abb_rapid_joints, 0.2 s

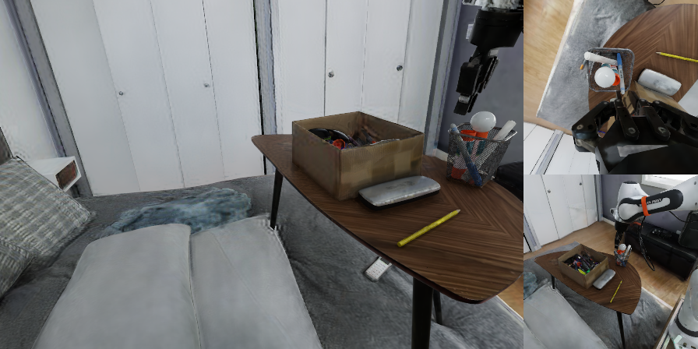R joints 16 -19 -26 -130 -4 122 -31, 494 -85 160, 13 7 -99, -42 91 1, 25. Camera 35 478 319, 87 -26 -42, -31 -95 -5
MoveAbsJ [16.2,-18.8,-25.9,-130.1,-3.6,122.1,-30.9], vmax, fine, tool0;
g_MoveTo 24.5;

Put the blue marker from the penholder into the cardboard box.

MoveAbsJ [16.8,-16.3,-26.6,-132.3,-2.2,127.4,-31.8], vmax, fine, tool0;
g_MoveTo 24.4;
